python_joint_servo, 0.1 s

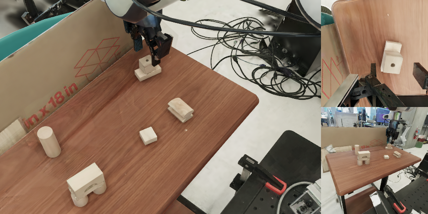R joints -16 41 3 -91 -4 132 -94, 680 -152 64, -1 0 -100, -99 12 1, 60. Camera 199 333 749, 41 -45 -79, -74 -67 0
arm.servo_j([-0.272, 0.716, 0.060, -1.591, -0.061, 2.312, -1.642])
arm.gripper.move(0.060)

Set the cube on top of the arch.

arm.servo_j([-0.264, 0.731, 0.048, -1.600, -0.041, 2.341, -1.586])
